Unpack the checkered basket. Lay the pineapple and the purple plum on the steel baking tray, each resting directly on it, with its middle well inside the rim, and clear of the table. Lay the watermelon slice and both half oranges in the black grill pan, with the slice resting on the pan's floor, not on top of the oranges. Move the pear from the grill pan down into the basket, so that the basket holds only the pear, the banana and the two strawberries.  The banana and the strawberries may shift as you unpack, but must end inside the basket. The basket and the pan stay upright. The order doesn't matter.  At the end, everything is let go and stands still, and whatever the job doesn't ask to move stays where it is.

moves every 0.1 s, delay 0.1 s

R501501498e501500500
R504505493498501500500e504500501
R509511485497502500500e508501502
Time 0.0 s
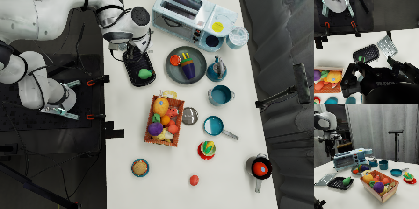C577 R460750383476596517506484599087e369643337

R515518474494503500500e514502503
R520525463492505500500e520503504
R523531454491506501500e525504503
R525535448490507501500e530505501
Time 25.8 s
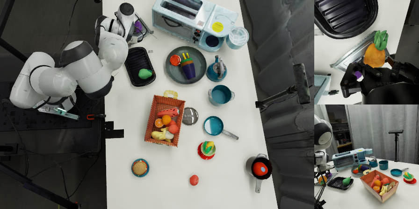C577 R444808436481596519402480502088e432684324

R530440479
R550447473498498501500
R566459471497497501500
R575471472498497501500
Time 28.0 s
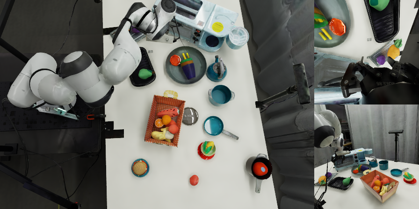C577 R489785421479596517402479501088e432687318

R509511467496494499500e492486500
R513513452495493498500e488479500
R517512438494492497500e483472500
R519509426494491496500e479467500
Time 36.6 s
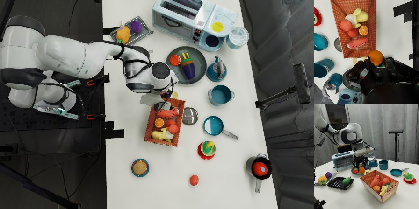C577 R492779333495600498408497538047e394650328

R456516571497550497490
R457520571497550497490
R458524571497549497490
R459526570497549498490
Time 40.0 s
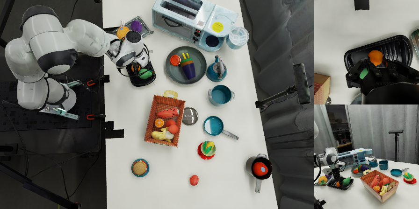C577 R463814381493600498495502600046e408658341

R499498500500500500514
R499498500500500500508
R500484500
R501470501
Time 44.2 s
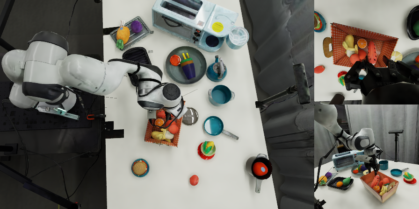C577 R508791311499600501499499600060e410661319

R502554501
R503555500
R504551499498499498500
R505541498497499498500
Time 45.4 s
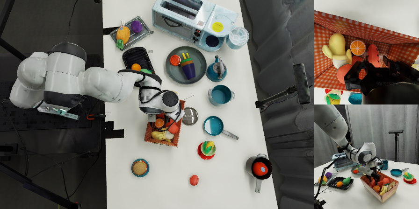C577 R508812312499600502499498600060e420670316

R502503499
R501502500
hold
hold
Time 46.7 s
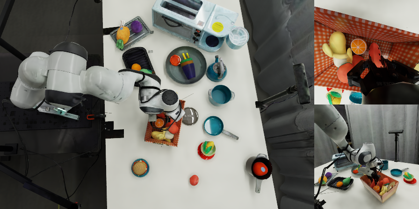C577 R509813311500600500499500600037e420670317

R498484501501500501463
R498470501501500501463
R498447501
R498428501
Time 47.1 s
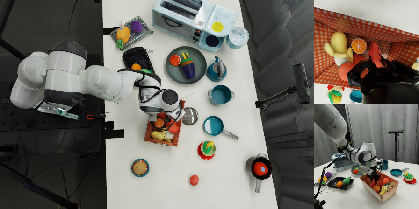C577 R510808311500600499499501600037e417667318

R494414504
R491408508
R477425529502501503490
R465445549502503505490
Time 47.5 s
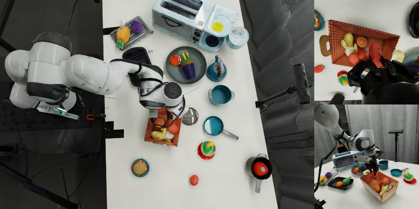C577 R510784313500600499500501600037e408659321

R454471566502505506490
R448488576502506507490
R446499578502507507490
R446503576502508508490
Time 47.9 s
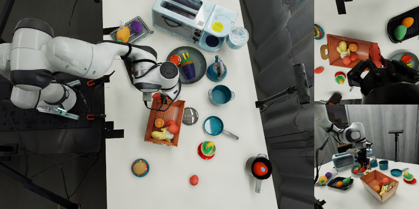C577 R499777334494600500504500600037e399652328

R447506573502508507490
R449508572502508507490
R451512571502508507490
R452516571501508507490
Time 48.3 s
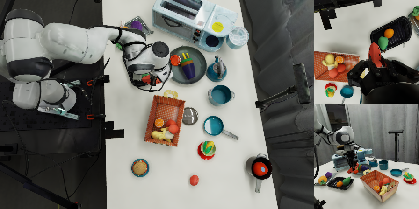C577 R485781357487599502511499599037e396651334

R454520570501508507490
R456523570502509507490
R459527571502509507490
R461530572503509506490
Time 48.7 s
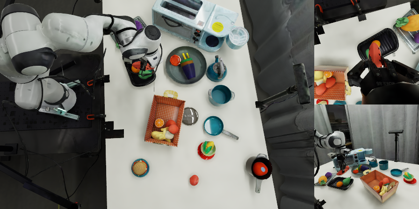C577 R472787379480598503518501598037e397651339

R466536564503508506490
R470541557503507505490
R479546538502506504490
R487548523502504503490
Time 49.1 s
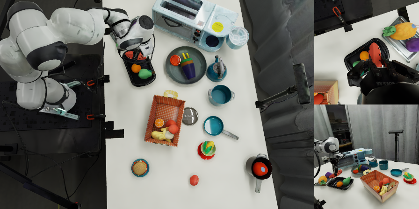C577 R461797397476597505523501597037e403655343

R494545511502503501490
R499541503
R501534501
R501529501
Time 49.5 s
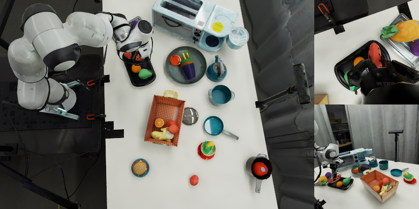C577 R459810399474596507525499597037e411661344

R502519502
R502511502
R503505502
R504502502
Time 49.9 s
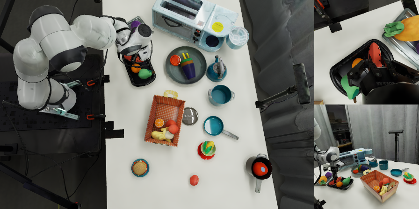C577 R459813399474596507525499597037e413663345

R504502501
R504502501
R503502501
R502502501
R501502501
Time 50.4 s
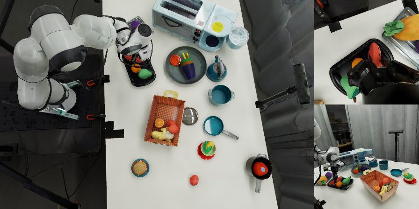C577 R459813399475597507525500597037e413663345

hold
hold
hold
hold
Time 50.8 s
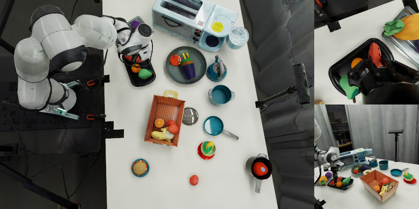C577 R460814399475597507526499597037e414663345

hold
R500499500500500500516
R500499500500500500516
R500499500500500500516
R500499500500500501510
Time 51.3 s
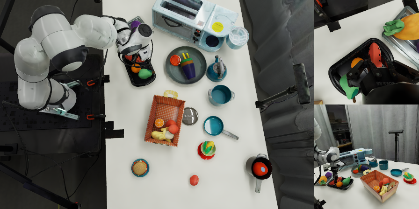C577 R460814399475597507526499597051e414663345

R503485499
R507471498
R512451490499499500500
R516435484
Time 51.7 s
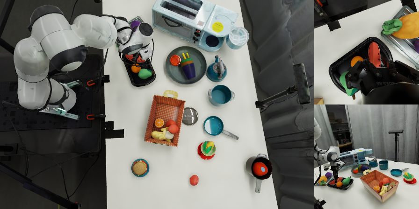C577 R463810399476597507526500597053e411661345

R520443463499491493500
R521458446499484487500
R516478438499481485500
R511493436498481485500
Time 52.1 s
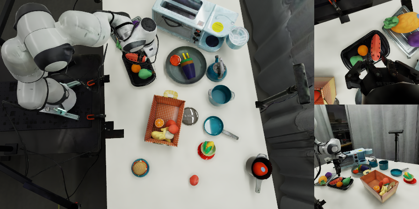C577 R473796389486599503516499599053e404656342

R507500445498483487500
R504501454499485488500
R500499470499489492500
R496497481499493495500
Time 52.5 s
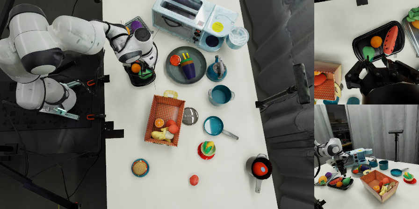C577 R477798375498600501503499600053e400653339

R494495490499495498500
R494494494500496499500
R494495494500497499500
R494496494
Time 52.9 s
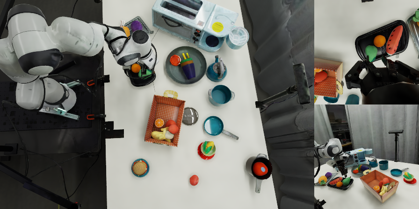C577 R477797374499600500500500600053e399652338

R494496495
R496497496
R497498498
hold
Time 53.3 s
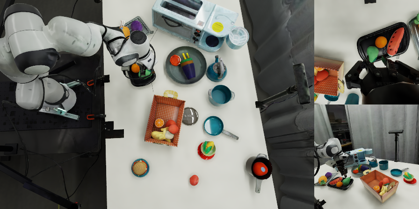C577 R476796372500600500498500600053e397651338

R500500502
R500501503
R501501503
R501501502
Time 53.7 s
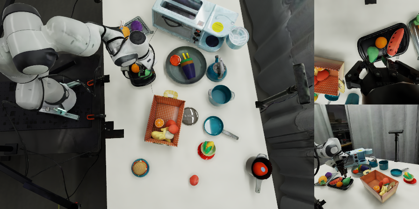C577 R475796372500600500498500600053e396651338

R501501501
R501501501
R501501501
R501501501
R501501501
R503516500500500500523
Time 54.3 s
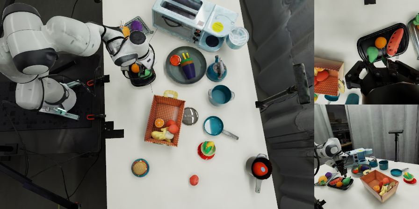C577 R475796372500600500499500600053e397652338

R505532499500499500523
R505544498500499500522
R505552497499500501512
R504549499
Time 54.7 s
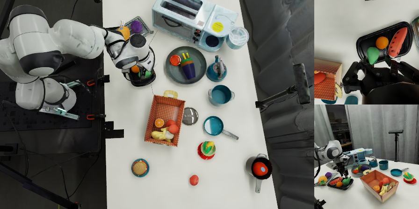C577 R475804371500600501497499600077e403655338

R505543502
R506528503
R507516503
R507507502
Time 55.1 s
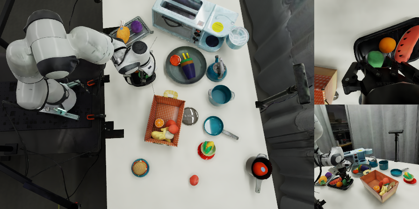C577 R475814372498600502497498600077e410659338

R506503500
R505502499
R504502499
R503503500
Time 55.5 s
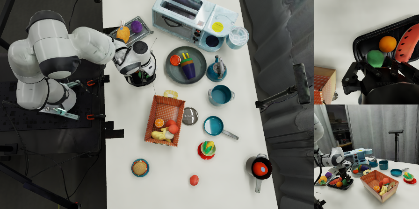C577 R476814372499600501498499600077e411660339

R502503500
R501502500
hold
hold
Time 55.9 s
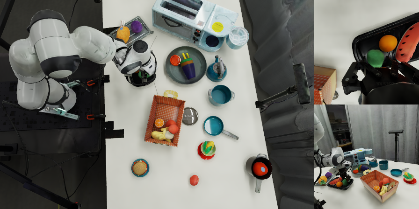C577 R477815372500600500498500600077e412661339

hold
hold
R499499499500499500460
R499499499500499500460
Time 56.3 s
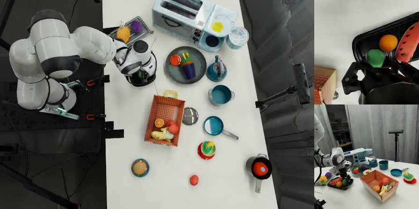C577 R477815372500600500498500600074e412661339

R499499499500500500460
R499499499500500500460
R499499499500500500460
R499499500500500500460
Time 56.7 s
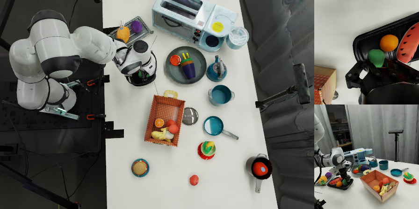C577 R477815372500600500498500600050e412661339

R499483499500500500460
R499467499500500500460
R501443495
R502423491
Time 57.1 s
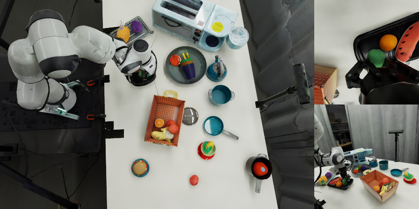C577 R478810372499600500499500600050e408658338

R510419472501508500490
R517422455500517500490
R525439438501525500490
R531454430501528500490
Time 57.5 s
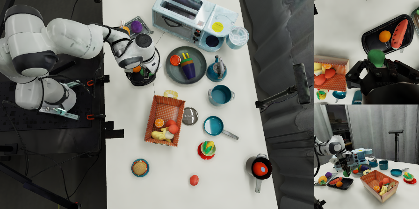C577 R483788361500600499513501599050e396651336

R536471426502532500490
R540483427502534501490
R542496430503526501490
R544506433503518501490
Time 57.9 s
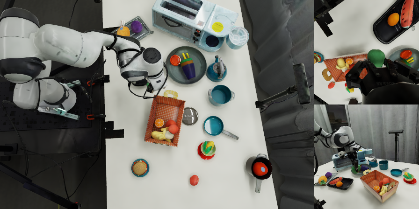C577 R494779336501600498542502591050e394650331

R542516443503510501490
R539522451503505502490
R533524462503501502490
R529523469
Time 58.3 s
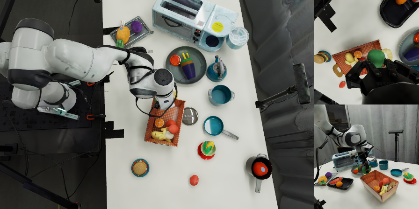C577 R504784316500600499551501586050e403655325

R521516482
R514509492
R508504499
R505501501
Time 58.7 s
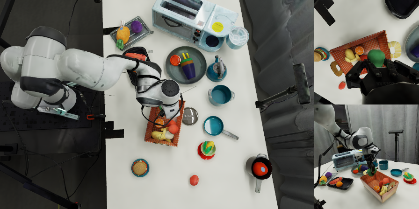C577 R508787313500600500551501586050e407658323

R503500502
R502500502
R500501502
R500501502
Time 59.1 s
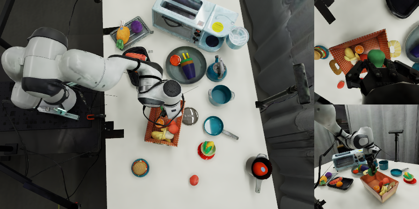C577 R509787313499600500550501587050e408658322

R499501502
hold
hold
hold
